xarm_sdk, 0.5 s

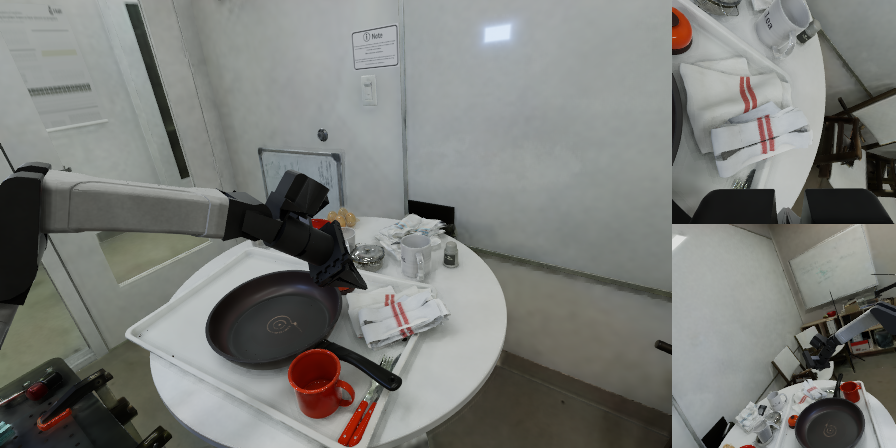R 544 -245 191, 69 -25 -68, 34 -72 61, 0. Camera 138 -528 550, 71 56 -43, 57 -81 -12
arm.set_servo_cartesian([543.7, -245.1, 190.7, 138.3, -24.4, 45.3])
arm.set_gripper_position(0)

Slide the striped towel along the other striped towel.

arm.set_servo_cartesian([565.5, -271.2, 148.5, 153.3, -36.4, 17.4])
